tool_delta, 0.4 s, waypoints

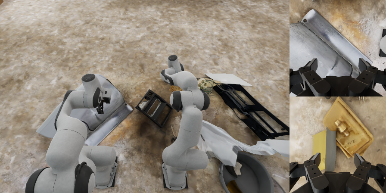R 304 1114 921, 23 96 18, -1 19 -98, 70. L -271 932 500, 2 100 1, 1 1 -100, 85. Camera 1246, 2 84 54, 100 -2 0

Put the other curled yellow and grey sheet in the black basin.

R500494504502498501501
